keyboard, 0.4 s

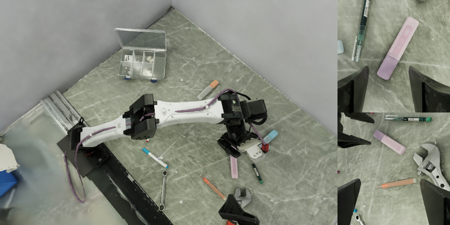R 211 606 -108, 50 48 72, 51 50 -70, 89. L 250 686 75, 36 65 -67, -88 -1 -48, 58. Camera 748, 0 95 31, 100 0 0

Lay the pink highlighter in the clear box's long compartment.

L> d3 f7 s2
